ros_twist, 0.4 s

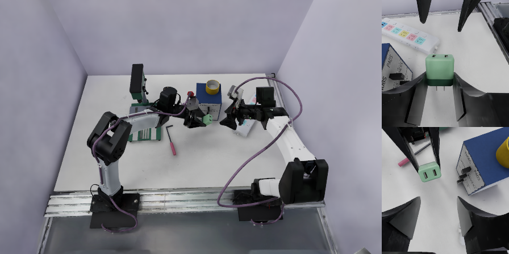R 303 -169 210, 38 81 -45, 90 -43 -1, 62. L 314 -84 165, -13 -98 -17, -99 13 -1, 41. Camera -184 -2 954, 51 -2 -86, -3 -100 1

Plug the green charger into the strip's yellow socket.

right_twist: {linear: {x: 0.004, y: 0.016, z: -0.016}, angular: {x: 0.02, y: -0.03, z: 0.21}}
right_gripper: {position: 0.062}
left_twist: {linear: {x: 0.000, y: -0.001, z: 0.002}, angular: {x: 0.01, y: 0.00, z: 0.01}}
left_gripper: {position: 0.000}
